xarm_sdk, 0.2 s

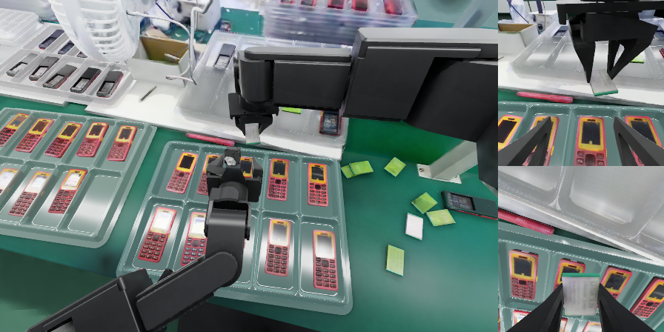R 565 17 105, -2 1 -100, 11 -99 -1, 34. L 478 49 106, 96 -6 -29, -7 -100 -2, 64. Base. Camera 217 26 529, 50 0 -86, 0 -100 0
right.set_servo_cartesian([564.8, 16.5, 104.9, -179.4, 1.0, 6.2])
right.set_gripper_position(286)
left.set_servo_cartesian([478.2, 49.2, 105.7, -176.5, -73.4, -7.3])
left.set_gripper_position(545)
base.move(0.0, 0.0, 0.0)

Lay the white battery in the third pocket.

right.set_servo_cartesian([567.9, 15.3, 106.6, -179.9, 0.3, 6.4])
right.set_gripper_position(0)
left.set_servo_cartesian([494.1, 14.1, 108.0, -182.2, -71.4, 3.1])
left.set_gripper_position(550)
